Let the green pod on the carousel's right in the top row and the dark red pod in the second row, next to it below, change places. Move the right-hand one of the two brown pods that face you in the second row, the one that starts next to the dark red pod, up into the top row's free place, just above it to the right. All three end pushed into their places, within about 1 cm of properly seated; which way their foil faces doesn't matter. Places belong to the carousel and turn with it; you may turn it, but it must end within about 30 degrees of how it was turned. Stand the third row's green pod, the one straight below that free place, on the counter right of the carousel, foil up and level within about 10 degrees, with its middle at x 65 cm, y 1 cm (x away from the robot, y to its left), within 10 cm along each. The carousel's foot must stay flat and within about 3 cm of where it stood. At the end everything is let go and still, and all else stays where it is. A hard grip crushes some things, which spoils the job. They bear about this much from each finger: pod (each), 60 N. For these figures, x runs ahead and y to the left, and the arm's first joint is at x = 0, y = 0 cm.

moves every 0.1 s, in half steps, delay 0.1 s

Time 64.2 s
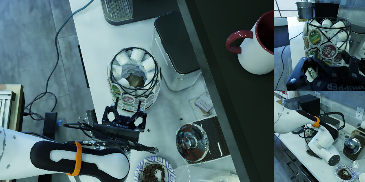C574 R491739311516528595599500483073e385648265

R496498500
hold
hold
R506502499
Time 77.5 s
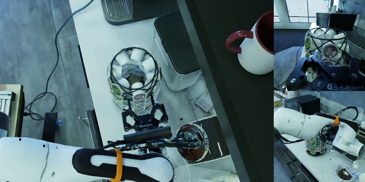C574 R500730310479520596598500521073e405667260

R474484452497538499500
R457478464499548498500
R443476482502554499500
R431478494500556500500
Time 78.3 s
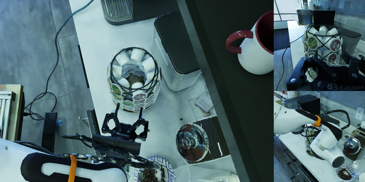C574 R490730304524525594597501475073e379644264

R433484522497556499500
R437484526497556499500
R446484531498554501500
R453484532500550500500
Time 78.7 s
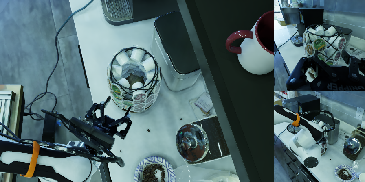C574 R483730308549527583586501449073e361637269

R468486532500542500500
R483488530501532497500
R495486518501522497500
R508488514503512497500
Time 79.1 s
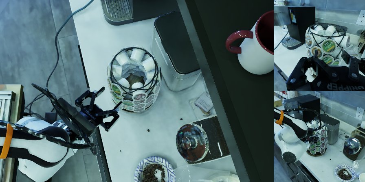C574 R478730314562529573576500435073e349635272

R518488510504508498500
R524490509504506498500
R525490513503506497500
R529492515503504497500
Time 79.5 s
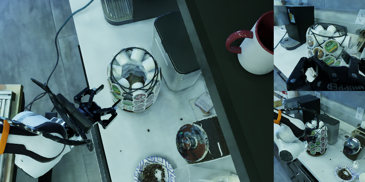C574 R478731315563530572575500434073e348634272

R531492515503504497500
R533492514504504498500
R534492513504504498500
R534494511504504498500
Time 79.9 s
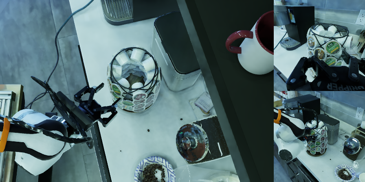C574 R478731316563530572575500434073e348634272

R533494509505504498500
R531494506505506498500
R531492506504504498500
R531492506504504498500
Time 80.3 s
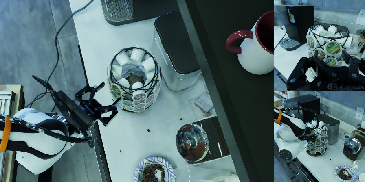C574 R478731316563529572575500434073e349635272

R529492506
R526494504
R517498503
R509500500
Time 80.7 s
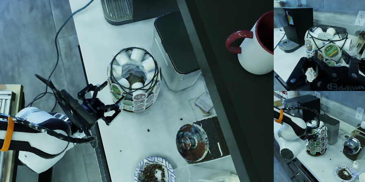C574 R482730317564528571574501433073e350635273

hold
hold
hold
hold
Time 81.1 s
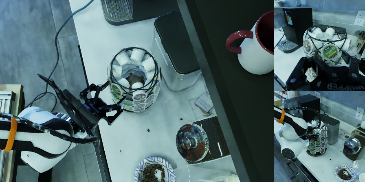C574 R482730317564528571574501433073e352635273

hold
R497496499501502497500
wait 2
R494500501
R494500501
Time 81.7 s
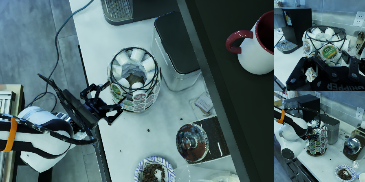C574 R483730317565527571574500432073e352635273

R494500501
R496500500
R496498500
R496496500
R498496501
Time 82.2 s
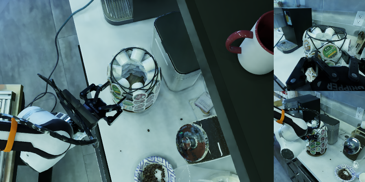C574 R482730317565527571573500432073e352635273

R498496501
hold
hold
hold
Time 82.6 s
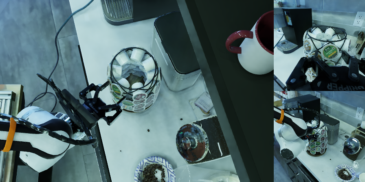C574 R482730317565527571573500432073e351635273

hold
R500500500500500500464
R500500500500500500464
R500500500500500500467
R500500500500500500478
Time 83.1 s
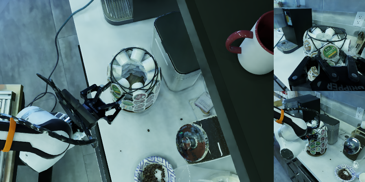C574 R482730317565527571573500432049e351635273

R500500500500500500488
R500500500500500500490
R500500500500500500490
R500500500500500500490
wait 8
R496500495505492498490
R490498492510484493490
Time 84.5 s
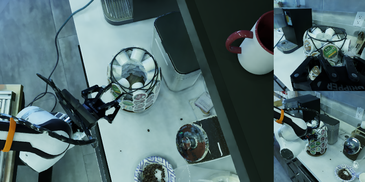C574 R482729317565527571574500432048e351635272

R482498480512482492490
R478496471512482492490
R475494459508486494490
R468492453504490498490
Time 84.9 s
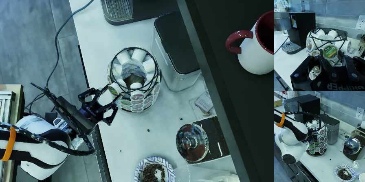C574 R479728314561520577578501437048e351635271

R462490449502494499490
R455486448
R461486452501492502490
R470488459501486502490
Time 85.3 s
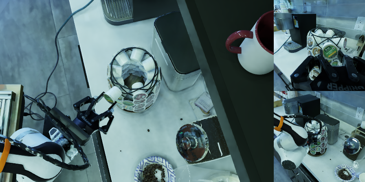C574 R475728307560519577579499439048e349635270

R494496457502474504490
R513506452502464505490
R540518449501456508490
R564532447500450511490
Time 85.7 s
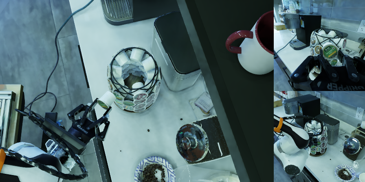C574 R472725302549518585587496450048e352635268

R579544456499446512490
R582552463498448514490
R571552472498458514490
R562550481497462512490
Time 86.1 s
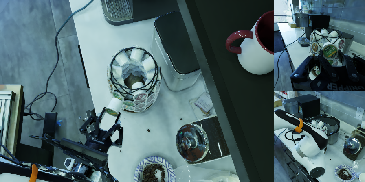C574 R481727297529520594596496471048e370640263

R551542486499466512490
R543534487499470512490
R538530487499474512490
R529528487499478512490
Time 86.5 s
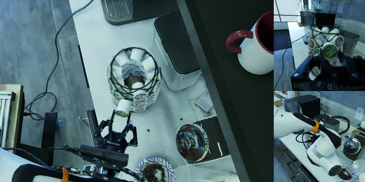C574 R487730297517520597599496483048e382646261

R522526490497482512490
R517526494497484512490
R514524498496484511490
R512524501498486510490
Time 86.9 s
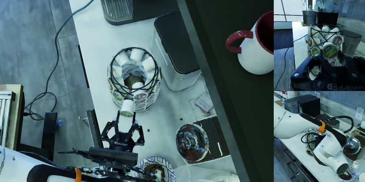C574 R490731298511520597599497489048e388650260

R508524499498488510490
R506524495497490512490
R503522492497492512490
R500520491497492512490
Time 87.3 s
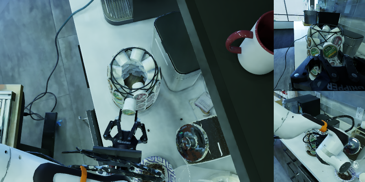C574 R491732299509520597600496491048e390651260

R500518489497492512490
R498518490499494512490
R502516490498496510490
R502512490500496504490
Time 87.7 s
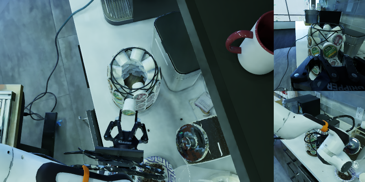C574 R491734299506522597600500493048e391652260

R501506493
R500500496
hold
R498496501
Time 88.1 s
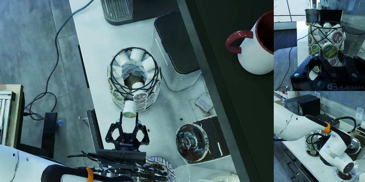C574 R491735298505521598600501495048e393654259

R499496503
R497496503
R497498503
R491498504498506501490
R487498506498510501490
R484498507498514501490
R482498508497518499490
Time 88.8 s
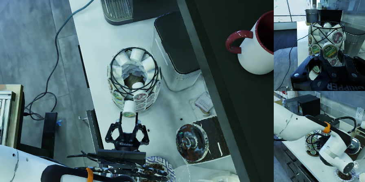C574 R491735298505521598600502495048e392653259

R482498508497522499490
R486498508499518498490
R491498509498514496490
R497498508498512496490
